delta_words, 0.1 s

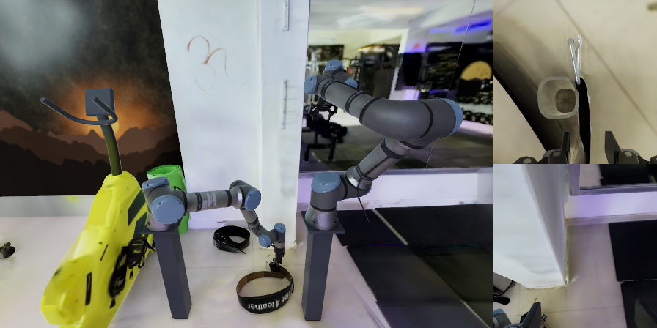R 420 196 1201, 4 88 48, 100 -1 -7, 87. L 188 1185 1121, 0 100 0, 61 1 80, 35. Camera 1275, -1 35 94, 100 4 0

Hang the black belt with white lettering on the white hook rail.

L down 17 near 1 tipaway 0 close 1
